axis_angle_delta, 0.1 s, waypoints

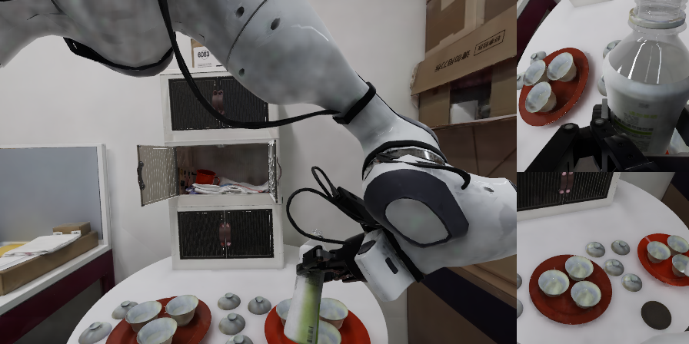R 486 -307 209, 36 76 -54, 60 -63 -49, 56. Camera 25 -382 459, 92 37 -6, 37 -93 -4

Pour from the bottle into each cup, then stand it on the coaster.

position: -3.8 0.0 -2.2; rotation: 0.15 0.96 0.23 14.0; gripper: 1.6
